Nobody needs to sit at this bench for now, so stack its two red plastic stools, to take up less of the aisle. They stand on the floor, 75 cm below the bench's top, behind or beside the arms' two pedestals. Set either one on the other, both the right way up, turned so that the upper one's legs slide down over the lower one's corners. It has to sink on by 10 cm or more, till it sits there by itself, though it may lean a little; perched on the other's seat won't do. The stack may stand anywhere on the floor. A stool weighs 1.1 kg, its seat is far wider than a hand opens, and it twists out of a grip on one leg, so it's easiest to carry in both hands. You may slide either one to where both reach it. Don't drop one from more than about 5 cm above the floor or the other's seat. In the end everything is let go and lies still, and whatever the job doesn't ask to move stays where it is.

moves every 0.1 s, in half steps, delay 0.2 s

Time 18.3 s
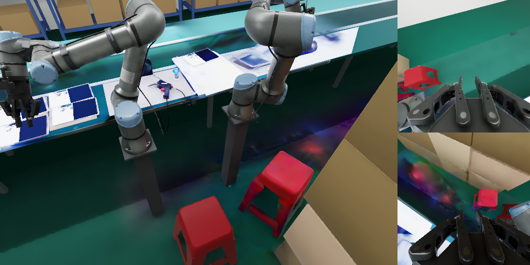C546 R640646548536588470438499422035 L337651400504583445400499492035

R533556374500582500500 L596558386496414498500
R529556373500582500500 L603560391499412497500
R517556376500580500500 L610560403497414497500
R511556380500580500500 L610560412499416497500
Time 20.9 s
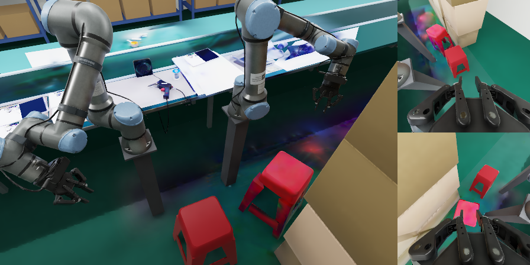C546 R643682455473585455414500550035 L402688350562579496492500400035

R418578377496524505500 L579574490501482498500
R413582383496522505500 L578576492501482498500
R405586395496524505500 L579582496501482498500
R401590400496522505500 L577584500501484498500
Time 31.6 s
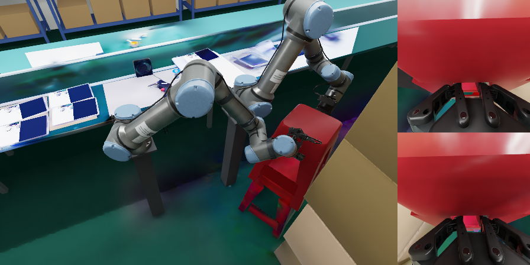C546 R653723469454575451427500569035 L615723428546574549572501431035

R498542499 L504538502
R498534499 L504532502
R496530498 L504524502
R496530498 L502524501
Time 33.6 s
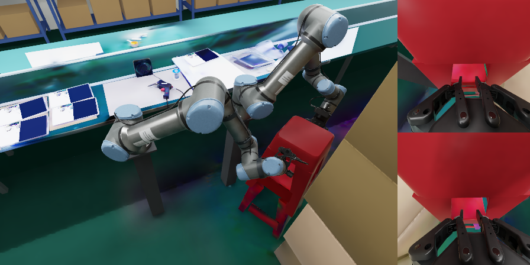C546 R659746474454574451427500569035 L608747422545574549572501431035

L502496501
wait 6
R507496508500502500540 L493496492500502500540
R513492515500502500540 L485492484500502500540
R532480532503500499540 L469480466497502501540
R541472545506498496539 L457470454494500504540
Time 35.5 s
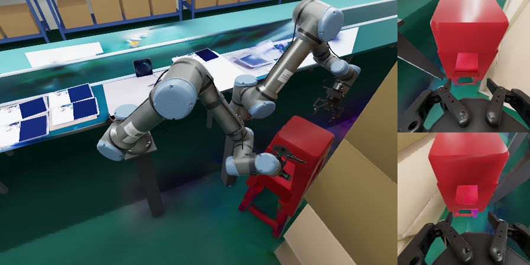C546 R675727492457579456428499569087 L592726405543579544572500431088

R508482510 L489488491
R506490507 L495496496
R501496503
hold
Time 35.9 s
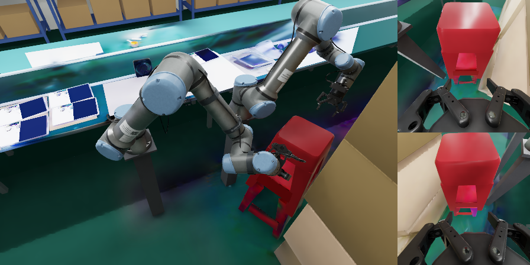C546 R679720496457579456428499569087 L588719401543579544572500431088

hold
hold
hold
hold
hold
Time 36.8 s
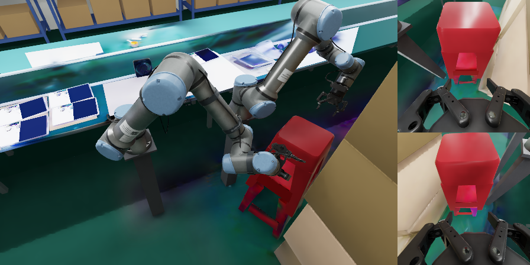C546 R679719496458579456428500569087 L588719401543579544572500431088

hold
hold
hold
hold
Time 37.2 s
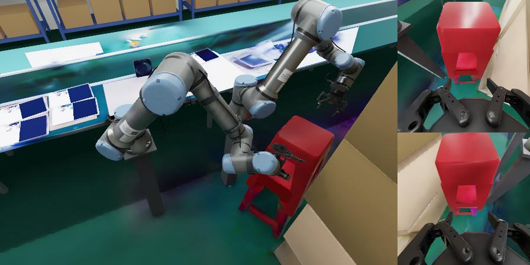C546 R679719496458579456428500569087 L588719401543579544572500431088

hold
hold
hold
hold
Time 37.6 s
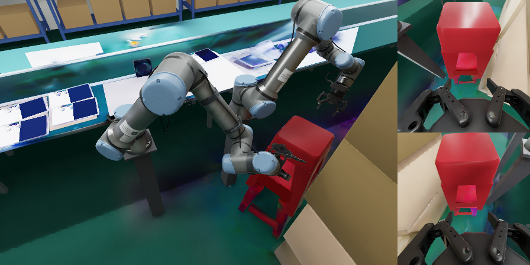C546 R679719496458579456428500569087 L588719401543579544572500431088

done
